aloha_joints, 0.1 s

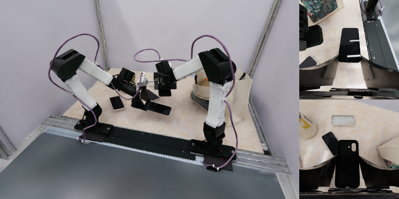R joints 51 98 58 2 31 19, 338 -14 120, 82 20 -53, 25 -97 2, 75. L joints -34 71 24 10 52 31, 164 49 101, -5 -93 -37, -100 5 1, 72. Camera -570 -147 668, 79 20 -57, 24 -97 0
[-0.594, 1.246, 0.420, 0.169, 0.908, 0.540, 0.83, 0.888, 1.706, 1.016, 0.040, 0.547, 0.337, 0.87]

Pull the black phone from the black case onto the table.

[-0.650, 1.393, 0.350, 0.464, 0.812, 0.439, 0.67, 0.915, 1.791, 0.957, 0.152, 0.730, 0.480, 0.70]
